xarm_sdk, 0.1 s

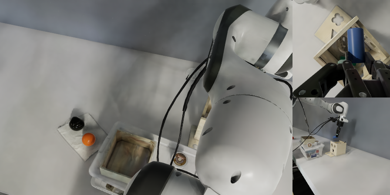R 625 -128 219, -14 15 -98, 77 64 -2, 28. Camera 146 -2 869, 53 16 -83, 28 -96 -1
arm.set_servo_cartesian([625.4, -127.7, 218.9, -178.9, -11.8, 129.2])
arm.set_gripper_position(271)

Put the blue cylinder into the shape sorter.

arm.set_servo_cartesian([627.0, -124.2, 214.9, -177.8, -11.8, 127.5])
arm.set_gripper_position(3)
